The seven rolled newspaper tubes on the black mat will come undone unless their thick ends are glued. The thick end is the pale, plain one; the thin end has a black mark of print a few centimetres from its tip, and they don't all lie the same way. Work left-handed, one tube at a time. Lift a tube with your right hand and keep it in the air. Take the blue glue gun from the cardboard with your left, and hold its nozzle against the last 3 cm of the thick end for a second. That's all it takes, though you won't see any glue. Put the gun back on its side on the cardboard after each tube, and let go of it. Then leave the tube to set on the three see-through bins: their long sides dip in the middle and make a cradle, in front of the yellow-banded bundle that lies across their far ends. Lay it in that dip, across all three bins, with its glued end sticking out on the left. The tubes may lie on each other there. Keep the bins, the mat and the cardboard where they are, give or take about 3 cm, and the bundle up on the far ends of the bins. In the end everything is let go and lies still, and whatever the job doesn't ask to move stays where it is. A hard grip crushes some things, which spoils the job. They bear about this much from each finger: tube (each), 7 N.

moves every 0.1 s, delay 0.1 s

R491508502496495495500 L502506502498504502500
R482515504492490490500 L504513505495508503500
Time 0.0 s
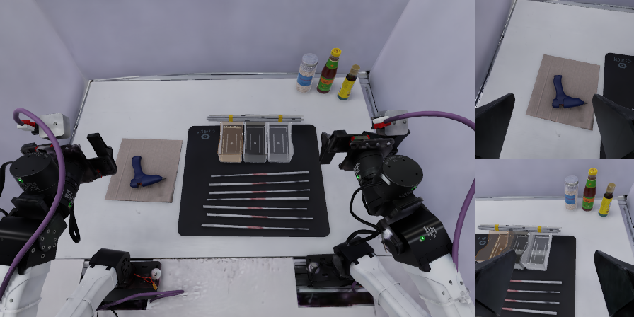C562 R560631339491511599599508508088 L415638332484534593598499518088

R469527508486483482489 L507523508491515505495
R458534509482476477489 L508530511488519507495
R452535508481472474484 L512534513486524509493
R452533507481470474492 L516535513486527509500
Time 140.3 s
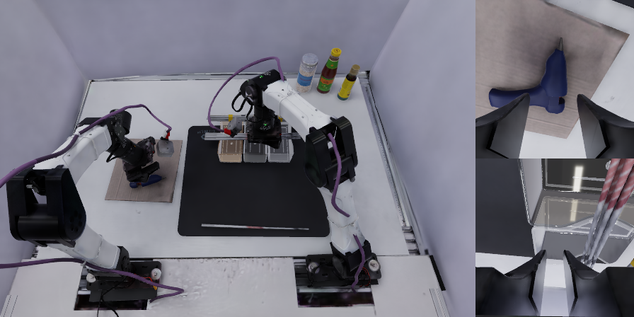C562 R528693365503600493498507600019 L427700347532594507529497404053

R493497438505505503500
R494506438504505502500
R494510439504505502500
R494512438505505502500
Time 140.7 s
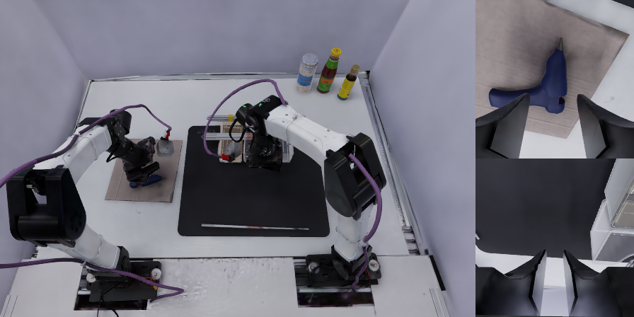C562 R528693344503600495498505600019 L427700347532594507529497404053

R495513438505506503500
R496514439505506503500
R496515439504507503500
R496514446504507503500
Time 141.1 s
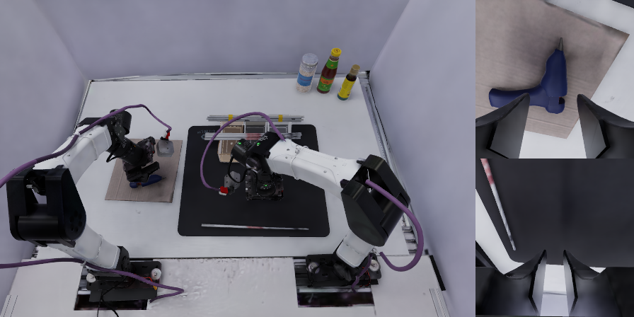C562 R527698323504600496498504600019 L427700347532594507529497404053

R496513453503507502500
R496509465503507502500
R497506474503507502500
R499503485502506502500
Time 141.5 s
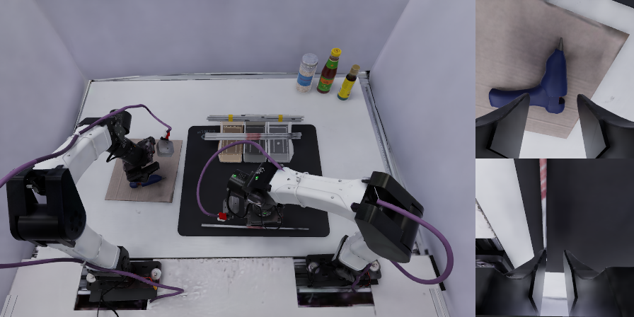C562 R526702309504600498499502600019 L427700347532594507529497404053

R500501492502505502500
R501499497502504502500
R501499497502503501500
R502499497
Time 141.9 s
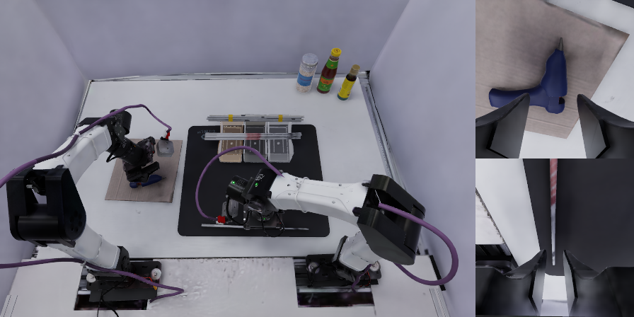C562 R526703307502600498503502600019 L427700347532594507529497404053

R503499497
R503499498
R502499499
hold
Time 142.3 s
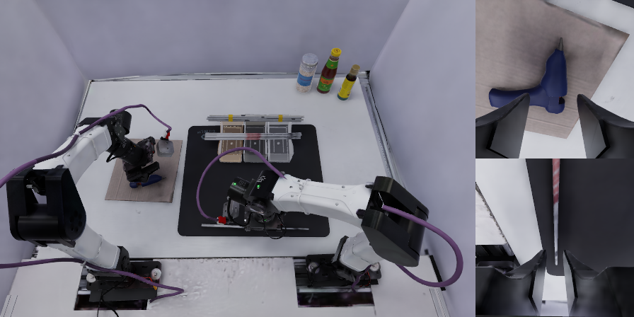C562 R526703306502600499504501600019 L427700347532594507529497404053

hold
hold
hold
R499511502 L503508501500499500500
R498520502 L507515502500498500500
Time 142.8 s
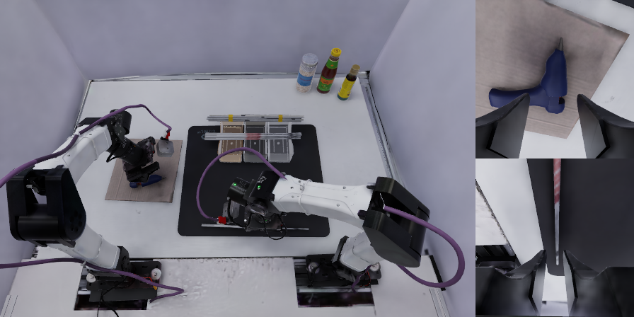C562 R526703305501600499505501600019 L427700347532594507529497404053

R498520502 L507516502
R498523502 L506520500
R497522503 L504520498500499500500
R498522502 L504520498
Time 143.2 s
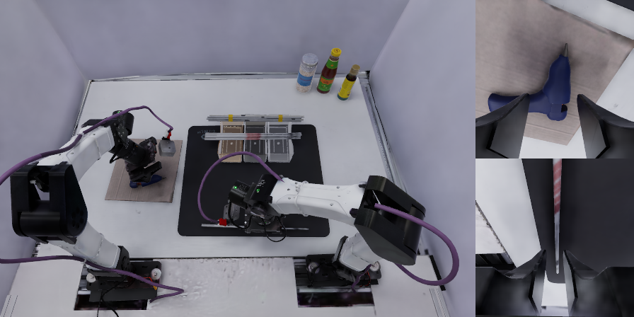C562 R526708305501600499505501600019 L428703348532594509532498405053

R498518502 L503517497
R497512503 L503515498
R497507503 L502514498500500501500
R499505502 L501515496
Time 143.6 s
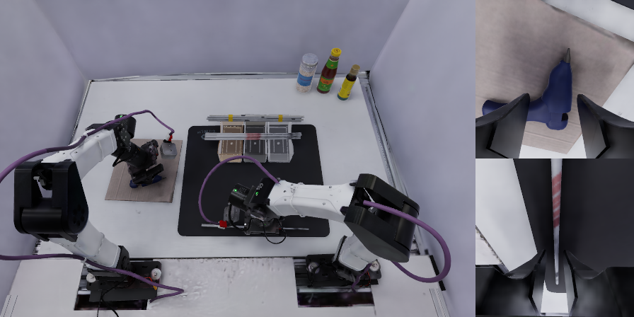C562 R526712305501600499505501600019 L428707348532594509533498406053

R500504501 L501516496
R501504501 L501516495
R502504500 L501514496
R501502500 L501511496
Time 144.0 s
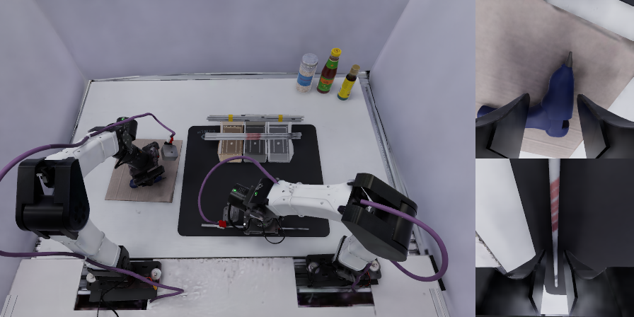C562 R525713306501600499505501600019 L428710348532594509534498406053

L501508496
L501506495
L501506494
L501506494
